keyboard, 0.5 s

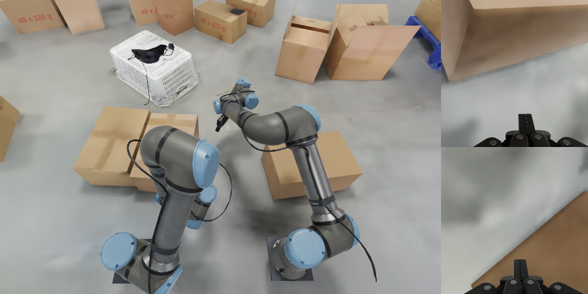R -13 1066 854, -45 79 -41, -36 -58 -73, 0. L -91 1100 536, -15 80 57, 41 -48 78, 0. Camera 1222, 0 83 56, 100 0 0

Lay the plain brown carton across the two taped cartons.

R> d24 r11 s3 k2 e4 l1 L> d11 r3 w2 e5 j1 x1
